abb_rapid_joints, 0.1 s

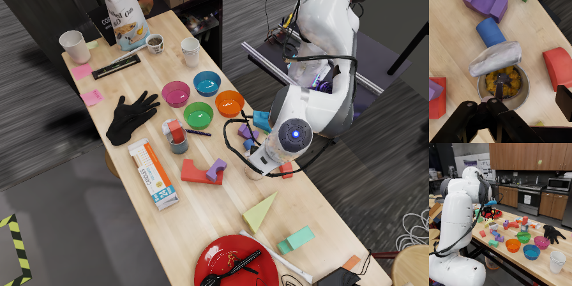R joints 11 22 17 -92 -11 98 -10, 542 232 140, -21 -20 -96, -65 76 -1, 62. Camera 922 392 962, -30 -34 -89, -74 67 -1
MoveAbsJ [10.8,21.8,17.2,-92.5,-11.3,97.9,-9.7], vmax, fine, tool0;
g_MoveTo 61.6;

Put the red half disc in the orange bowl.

MoveAbsJ [14.8,25.8,19.0,-88.2,-14.7,92.3,-13.5], vmax, fine, tool0;
g_MoveTo 61.4;
